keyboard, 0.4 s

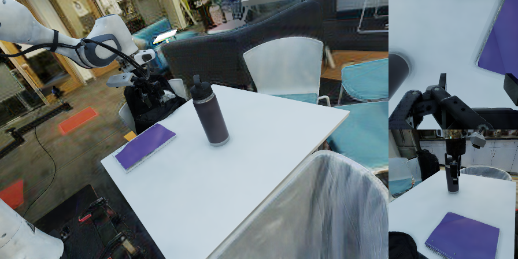R -291 360 824, 4 100 -1, -82 3 57, 74. Camera 563, -19 52 83, 94 34 0

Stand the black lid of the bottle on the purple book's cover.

> d63 r59 s17 q9 x3
